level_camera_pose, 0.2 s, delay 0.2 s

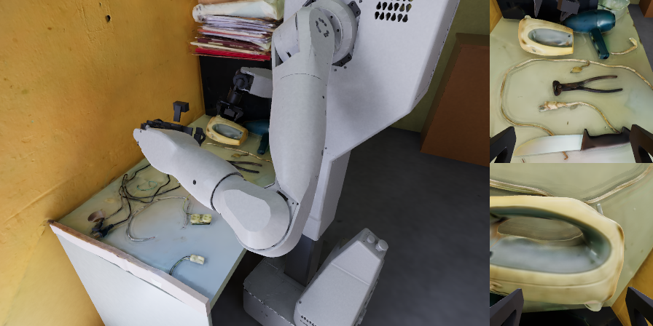R -84 618 1265, -33 93 18, -93 -35 7, 79. L -180 498 873, 36 47 81, 92 -1 -40, 89. Camera 770, 0 57 82, 100 0 0
R479654566467593518407465507079 L455624468536547581592499460089

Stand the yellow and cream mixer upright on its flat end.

R462662570489599501401489513080 L455622467543547577588499452089
